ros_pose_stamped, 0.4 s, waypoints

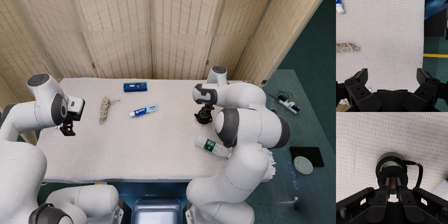R 574 -301 133, 0 0 -100, -97 -23 0, 10. L 332 371 325, 3 0 -100, -100 2 -3, 85. Camera -123 -46 1156, 54 -1 -84, 1 -100 2
right_pose: {position: {x: 0.5744, y: -0.3008, z: 0.1330}, orientation: {x: 0.783, y: -0.622, z: -0.002, w: 0.001}}
right_gripper: {position: 0.0100}
left_pose: {position: {x: 0.3318, y: 0.3706, z: 0.3251}, orientation: {x: -0.698, y: 0.716, z: -0.012, w: 0.011}}
left_gripper: {position: 0.0850}

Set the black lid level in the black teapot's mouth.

right_pose: {position: {x: 0.5764, y: -0.3020, z: 0.1309}, orientation: {x: 0.783, y: -0.622, z: -0.003, w: 0.000}}
right_gripper: {position: 0.0000}
left_pose: {position: {x: 0.3316, y: 0.3706, z: 0.3251}, orientation: {x: -0.698, y: 0.716, z: -0.013, w: 0.011}}
